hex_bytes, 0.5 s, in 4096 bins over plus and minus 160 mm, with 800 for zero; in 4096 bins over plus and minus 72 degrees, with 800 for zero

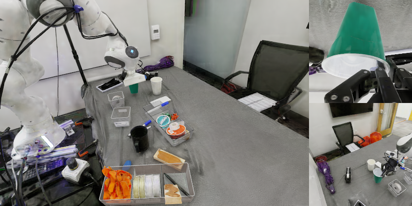R -230 475 1003, -29 73 62, -91 -1 -42, 9. Camera 621, -4 57 82, 100 7 0

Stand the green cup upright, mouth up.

88F7EA8FA81E82B7E4FFF
